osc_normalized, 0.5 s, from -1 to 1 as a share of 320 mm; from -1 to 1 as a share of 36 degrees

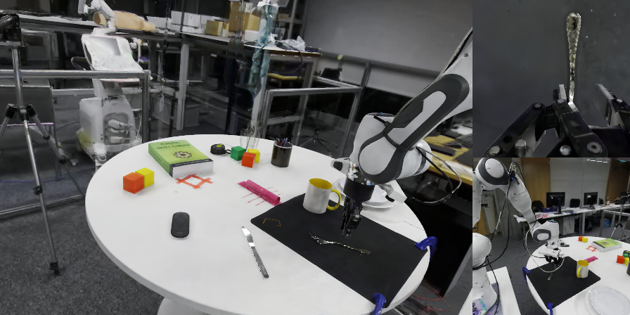R 463 58 59, -1 0 -100, -59 81 1, 35. Camera 161 846 547, 65 -66 -38, -66 -74 13

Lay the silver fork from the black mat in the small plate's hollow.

[0.001, 0.000, -0.001, 0.005, -0.001, 0.001, 0.19]
